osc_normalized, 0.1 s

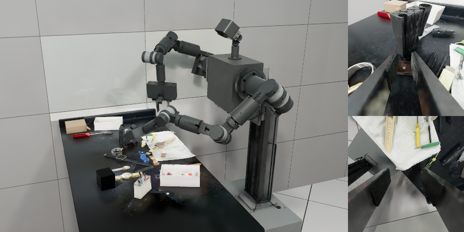R 357 -132 153, -9 -14 -99, 82 -58 0, 50. L 573 -42 48, 35 -75 -56, -90 -43 2, 19. Camera 946 1680 811, -32 -88 -34, -94 34 0

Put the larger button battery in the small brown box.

[0.000, 0.000, 0.000, 0.000, 0.000, 0.000, -0.17, -0.041, 0.068, 0.020, 0.046, 0.019, 0.037, 0.55]
